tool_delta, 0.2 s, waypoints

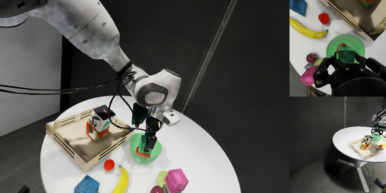R 130 444 494, 0 100 0, -2 0 100, 75. Camera 526, 11 40 91, 96 -27 0

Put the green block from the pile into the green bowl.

R502499468500500500513
